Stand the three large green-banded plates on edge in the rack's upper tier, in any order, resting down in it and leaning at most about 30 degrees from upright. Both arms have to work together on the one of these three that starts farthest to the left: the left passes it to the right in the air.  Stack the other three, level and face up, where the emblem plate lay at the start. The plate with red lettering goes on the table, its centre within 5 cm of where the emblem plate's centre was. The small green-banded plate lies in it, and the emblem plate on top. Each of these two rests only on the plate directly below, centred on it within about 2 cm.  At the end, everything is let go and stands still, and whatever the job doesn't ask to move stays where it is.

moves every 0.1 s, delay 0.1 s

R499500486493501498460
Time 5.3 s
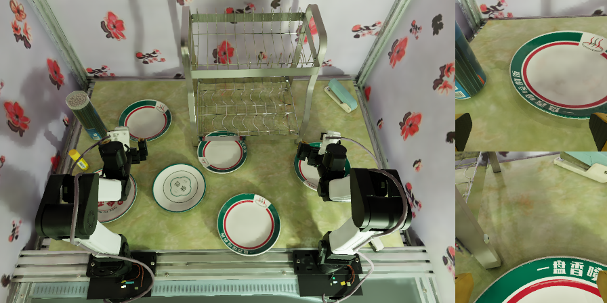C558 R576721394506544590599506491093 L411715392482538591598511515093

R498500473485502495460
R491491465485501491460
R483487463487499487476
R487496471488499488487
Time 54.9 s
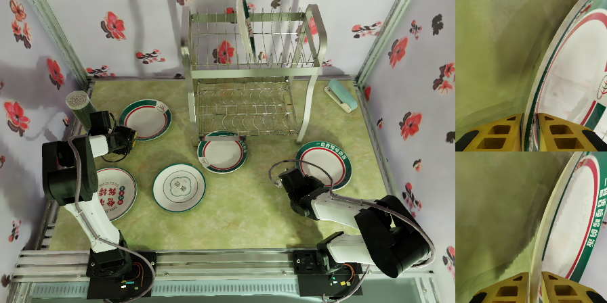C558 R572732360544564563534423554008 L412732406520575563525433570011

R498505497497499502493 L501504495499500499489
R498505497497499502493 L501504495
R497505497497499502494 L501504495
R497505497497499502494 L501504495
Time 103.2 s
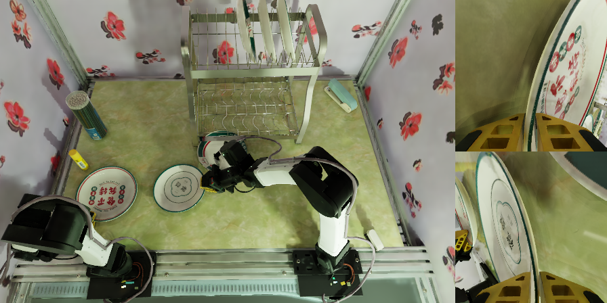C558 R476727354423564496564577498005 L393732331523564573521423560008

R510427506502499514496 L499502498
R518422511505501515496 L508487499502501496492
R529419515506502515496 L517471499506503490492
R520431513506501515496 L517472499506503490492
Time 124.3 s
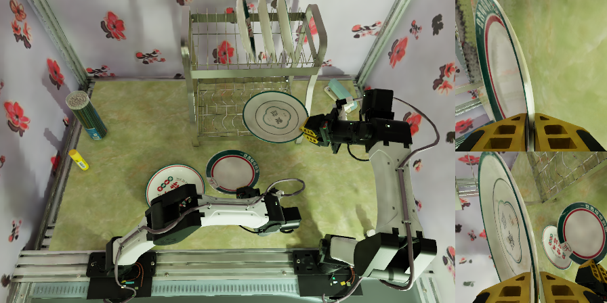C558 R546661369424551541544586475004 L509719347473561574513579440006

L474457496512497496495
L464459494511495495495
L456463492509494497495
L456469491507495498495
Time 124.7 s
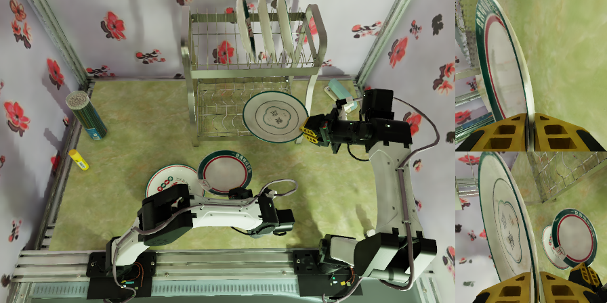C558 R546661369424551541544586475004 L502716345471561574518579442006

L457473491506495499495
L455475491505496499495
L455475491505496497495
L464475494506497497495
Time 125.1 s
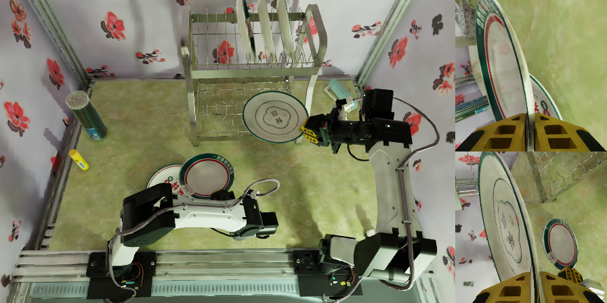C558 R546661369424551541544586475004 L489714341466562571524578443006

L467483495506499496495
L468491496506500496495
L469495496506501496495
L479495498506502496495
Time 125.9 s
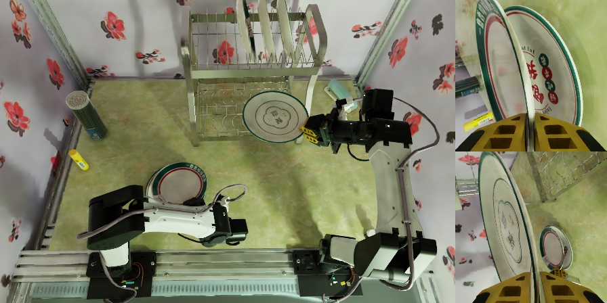C558 R546661369424551541544586475004 L469719336463564567527577442006

L495489503507503498495
L495489503507503498495
L495489503507503499495
L494489503507503499495
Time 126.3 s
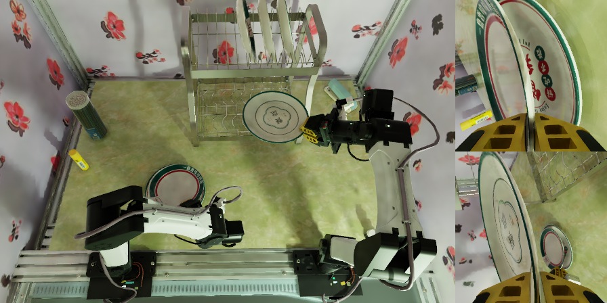C558 R546661369424551541544586475004 L467721336462564567527576441006

L495489503507503499495
L497487504507504499495
L500485505507504499495
L501484505507504499495
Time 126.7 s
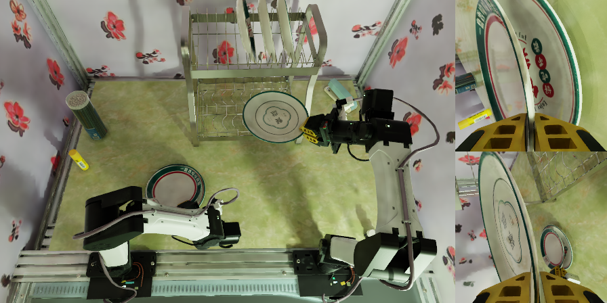C558 R546661369424551541544586475004 L465722335462564566526576441006

L501484505507504499495
L501484505507504499495
L501484505507504500495
L500485505507503500495
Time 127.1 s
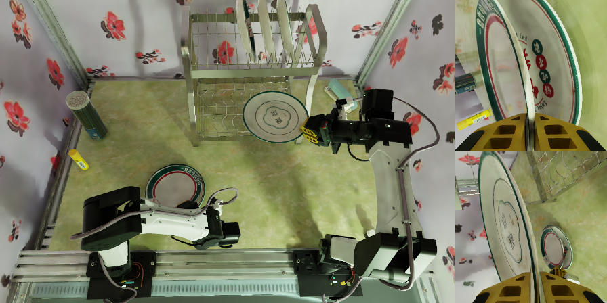C558 R546661369424551541544586475004 L465722335463565567528576441006

L499488506506503502495
L498490506506502503495
L497493504504502503495
L497495503503501503495
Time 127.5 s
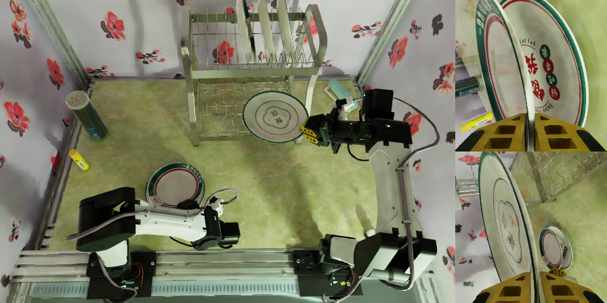C558 R546661369424551541544586475004 L466719336466563570528578444006

L497497501
L498498500
hold
hold
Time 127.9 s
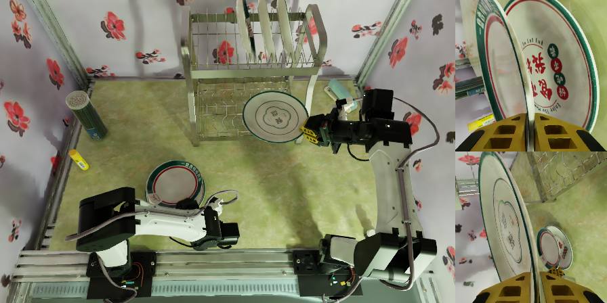C558 R546661369424551541544586475004 L465718336465560572525580445006

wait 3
L502507500498499498495
L503513501497499497495
L502517501497499496495
L501521501497499496495
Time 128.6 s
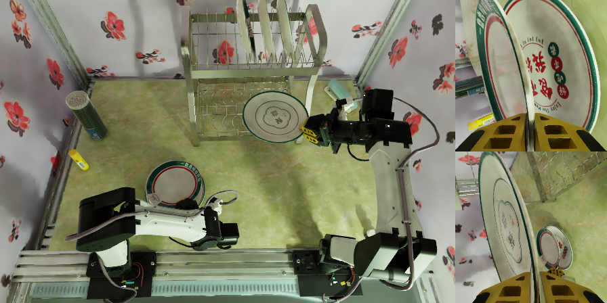C558 R546661369424551541544586475004 L465719336465560572525580445006

L502521501496499497495
L503520501496499497495
L502519501496499498495
L501519501496499500495
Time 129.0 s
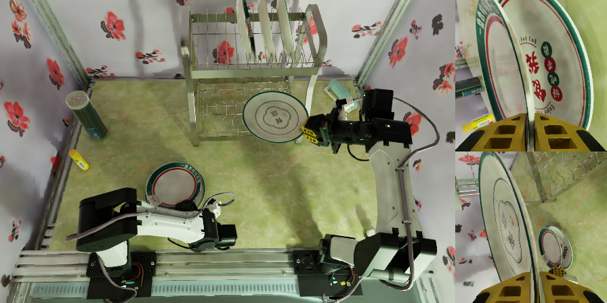C558 R546661369424551541544586475004 L464721336466561572526580445006

L501517501496499500495
L502515501496498500495
L501513500496498500514
L501513500496498500511
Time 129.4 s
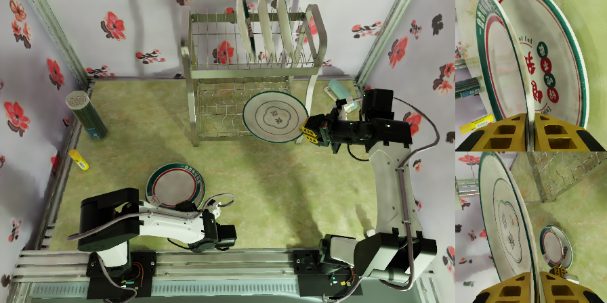C558 R546661369424551541544586475004 L464723336466561572526579445007

L501512500496498499508
L502512500496498499500
L502512500496499499500
L502510499497499499500
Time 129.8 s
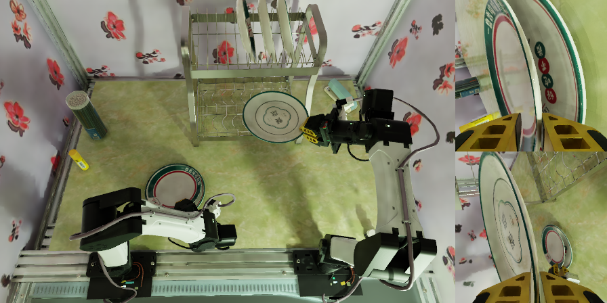C558 R546661369424551541544586475004 L464724337465561571526579445017

L501507498497499499500
L500505498
L501502496
L501501495
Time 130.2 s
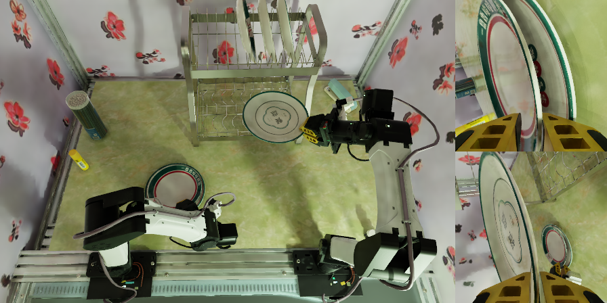C558 R546661369424551541544586475004 L465725337465562570527578444017

L502499493
L504498491
L505497488
L507496485
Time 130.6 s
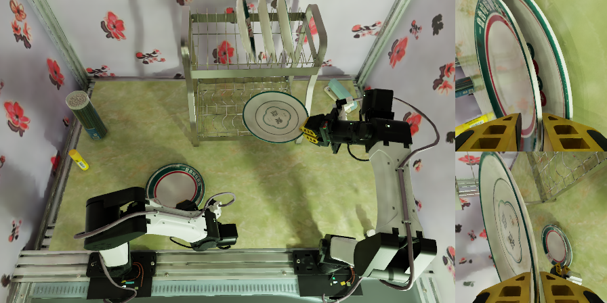C558 R546661369424551541544586475004 L465726336465563570527578443016

L501484478499499504500
L495472473499498509500
L491471476500497510500
L495465487499500507500
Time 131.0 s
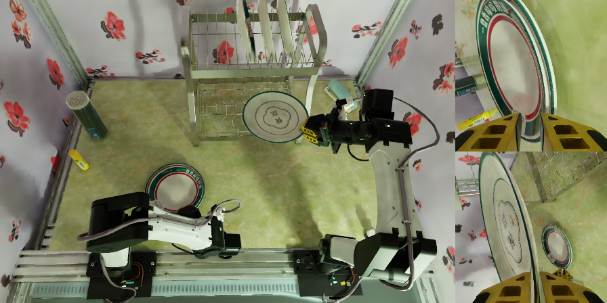C558 R546661369424551541544586475004 L467723331465562570524578443016

L499460497499503504500
L506457501498505500500
L496459511498505499500
L482464519498504501500
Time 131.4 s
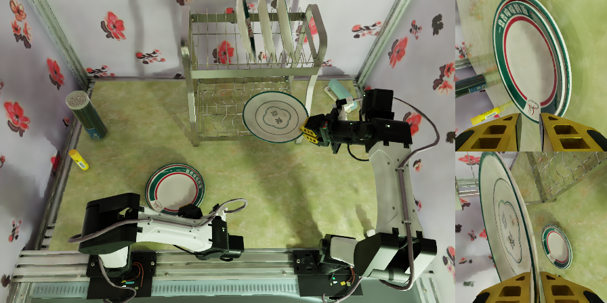C558 R546661369424551541544586475004 L469714330466563570522578441016

L470469527499503504500
L475478520500504505500
L476479519500505505500
L477479520501505503500
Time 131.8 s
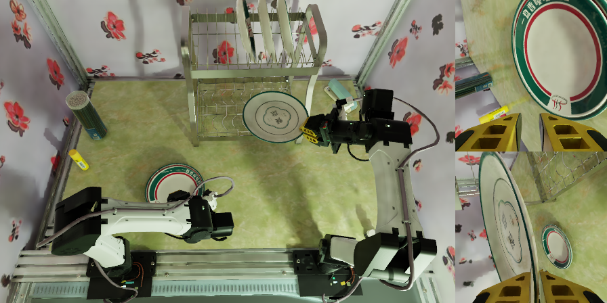C558 R546661369424551541544586475004 L461707336465565568522576439016

L474477523501504501500
R488507505502502499496 L474474525502504499500
R475514510503503499496 L477474525502505499500
R474516512504504498496 L482478521503505499500
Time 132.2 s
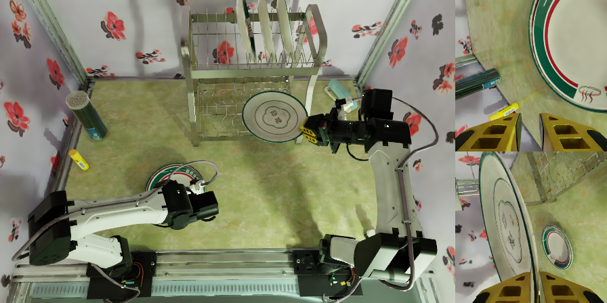C558 R544662369424551540544586475004 L451701343465566566522575437016

R473515510505504498496 L485479519503506499500
R475513510506505499496 L486480519503506499500
R472515507507504499496 L485479520503505498500
R469517504506503499496 L485479520503505498500
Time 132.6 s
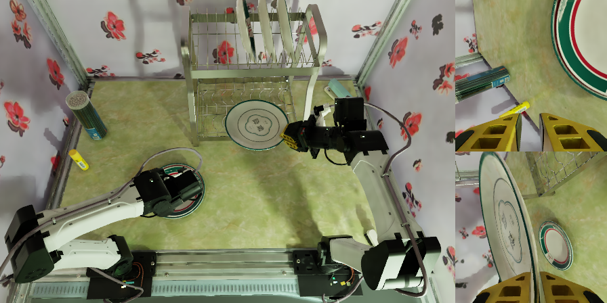C558 R534669369423552537546585475004 L444696348465566567521575437016

R469515505507503500496 L487480519502505497500
R470514507508504500496 L488482519501506496500
R470513507509504501496 L484480517503503495500
R469512508510504501496 L481478516506500494500
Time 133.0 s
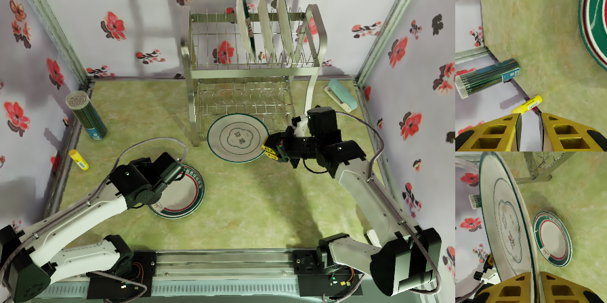C558 R520679364422554531548584475004 L434691354463565566520575437016

R469511508510505502496 L479476514507498493500
R468511509509505502496 L491481511507500493500
R467514510508505502496 L502486509506502493500
R467516511508506502496 L511488508506504493500
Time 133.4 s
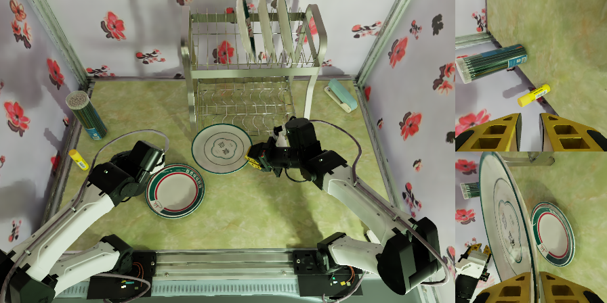C558 R509686360421554528550584478004 L425687356459565565524576439016

R468517509508506503496 L512489508506504493500
R468517508508506503496 L512489507506503493500
R468515508508506504496 L511489507507503493500
R467514508508507504496 L509489506506502494500
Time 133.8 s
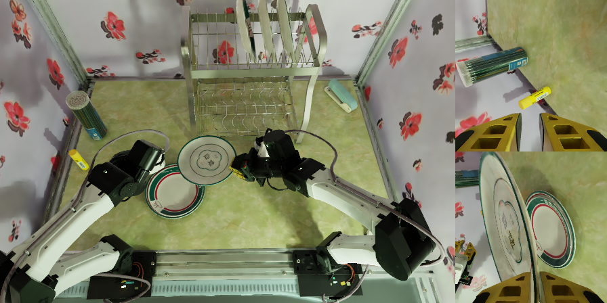C558 R500694356421556525552583479004 L425687356461565565524576439016

R467513508508507503496 L506490504505501495500
R467513507508507503496 L504493503503501497500
R466512507508507504496 L503495502
R466511506508507504496 L502497501
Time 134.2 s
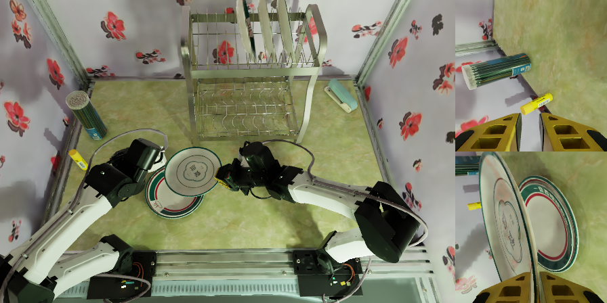C558 R487704351421558522554581479004 L427685358465564569527577442016

R467509507508507504496
R476500511508508505496
R482498514508508505496
R485495515509508506496
